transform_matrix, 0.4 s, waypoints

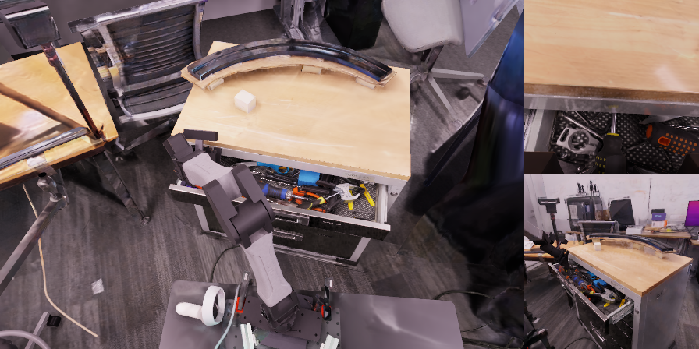R 357 290 -79, 70 -6 -71, 3 -99 10, 38. Camera -200 5 854, 53 12 -84, 22 -97 0
matrix: 0.714 0.026 0.699 0.357 0.092 -0.994 -0.056 0.290 0.694 0.105 -0.713 -0.079; gripper: 0.038

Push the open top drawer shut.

matrix: 0.569 0.189 0.800 0.272 0.114 -0.982 0.151 0.268 0.814 0.005 -0.580 -0.016; gripper: 0.015
